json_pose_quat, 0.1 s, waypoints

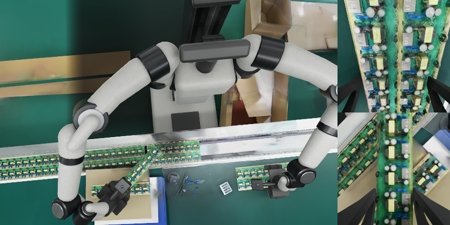R 412 -326 113, -32 35 -88, 73 68 0, 46. L 456 280 19, 0 0 -100, -100 1 0, 83. Base. Camera 270 -138 919, -16 2 -99, 9 100 0
{"right": {"position": [0.412, -0.326, 0.113], "rotation": [0.223, -0.387, -0.889, -0.098], "gripper": 0.046}, "left": {"position": [0.456, 0.280, 0.019], "rotation": [0.000, 0.703, -0.711, -0.001], "gripper": 0.083}, "base": [0.000, 0.000, 0.000]}

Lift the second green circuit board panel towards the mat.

{"right": {"rotation": [0.222, -0.389, -0.889, -0.100], "gripper": 0.000}, "left": {"position": [0.457, 0.281, 0.022], "rotation": [0.000, 0.702, -0.712, -0.001], "gripper": 0.084}}
